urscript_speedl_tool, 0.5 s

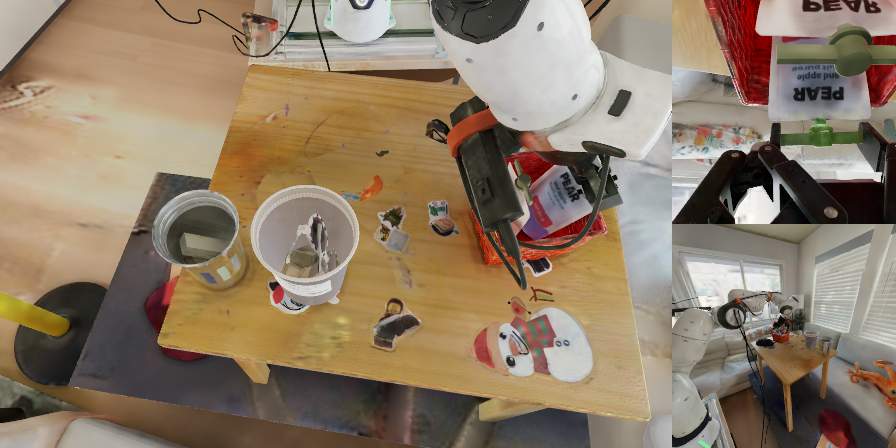R 305 432 293, 63 77 10, -14 -2 99, 65. Camera 557, -1 89 46, 100 1 0

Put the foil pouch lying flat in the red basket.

speedl(in_tool([0.000, 0.001, 0.000, -0.01, 0.00, 0.00]), a=5)
rq_move(12)
